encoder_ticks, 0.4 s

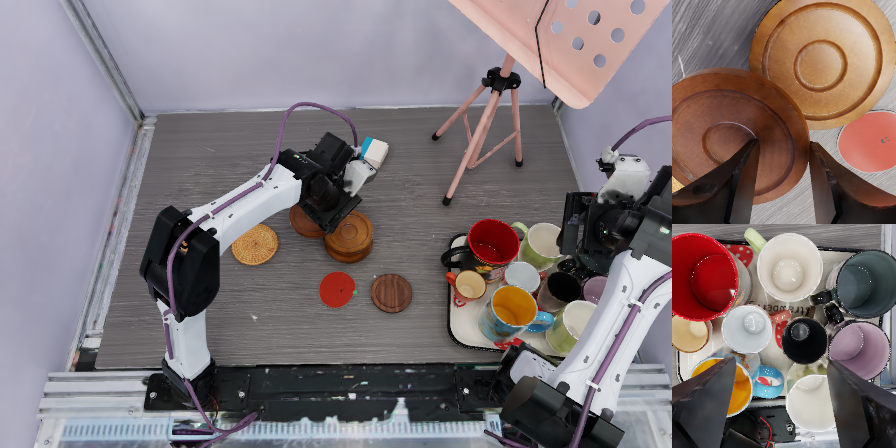R joints -36 58 76 -73 -19 -25, 193 -392 255, 63 -6 -77, -8 -100 1, 65. L joints -39 109 90 -49 1 10, 328 47 102, 28 -25 -93, -75 -66 -4, 37. Camera -172 10 951, 50 2 -86, -1 -100 -2
1637,2705,2909,1221,1833,1764,65,1607,3288,3069,1494,2059,2167,37

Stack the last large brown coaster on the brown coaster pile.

1637,2705,2909,1221,1833,1764,66,1513,3366,3125,1525,2057,2167,23
